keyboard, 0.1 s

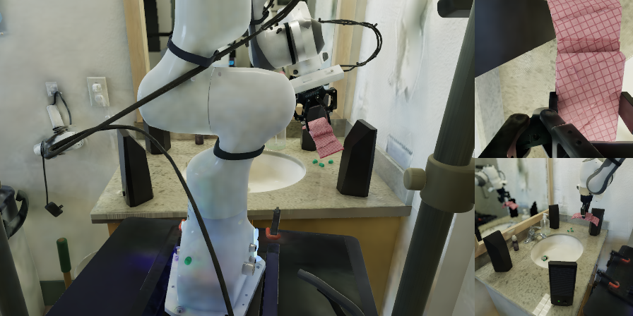R 239 339 1008, 30 95 4, -95 30 -4, 60. Camera 526, 0 40 91, 100 0 0

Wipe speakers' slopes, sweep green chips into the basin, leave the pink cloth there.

> a3 f4 w13 j2 x40
